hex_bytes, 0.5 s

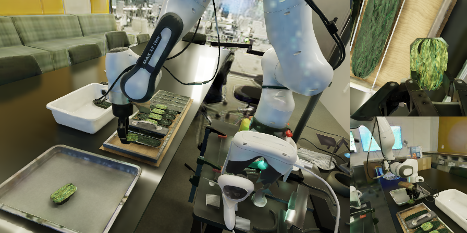R -144 490 637, 4 100 2, 10 1 -100, 38. Camera 586, 6 50 86, 99 -12 0

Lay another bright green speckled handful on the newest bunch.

8FD55E80E7E3804A5AFFF
